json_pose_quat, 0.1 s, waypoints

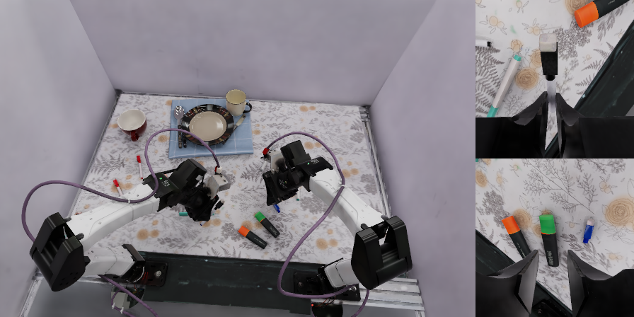R 240 -122 104, 14 46 -88, 59 -75 -30, 32. L 170 84 98, 10 -54 -83, -80 -54 26, 8. Camera -132 -20 943, 53 2 -85, 7 -100 1
{"right": {"position": [0.240, -0.122, 0.104], "rotation": [0.206, -0.926, -0.285, -0.139], "gripper": 0.032}, "left": {"position": [0.170, 0.084, 0.098], "rotation": [0.233, 0.862, -0.417, 0.171], "gripper": 0.008}}

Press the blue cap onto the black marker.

{"right": {"position": [0.252, -0.143, 0.079], "rotation": [0.054, -0.961, -0.268, -0.041]}, "left": {"position": [0.144, 0.113, 0.061], "rotation": [0.071, 0.899, -0.431, 0.040], "gripper": 0.000}}
